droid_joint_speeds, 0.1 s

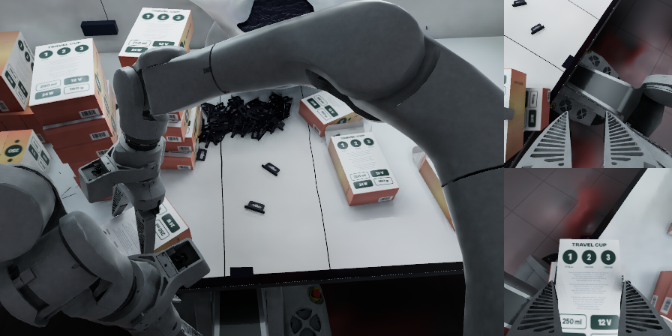R joints 26 4 -120 -79 64 -22 51, 388 205 124, -19 28 -94, 83 56 0, 116. L joints -60 51 139 -163 -145 34 40, 200 89 161, 11 -17 -98, -85 -52 0, 60. Camera 16 -10 804, 61 -5 -79, -8 -100 0

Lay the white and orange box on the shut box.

[-0.02, 0.00, -0.01, 0.02, -0.01, 0.01, 0.00, 0.07, 0.00, 0.00, 0.00, 0.00, 0.00, 0.00, 0.00, 0.51]
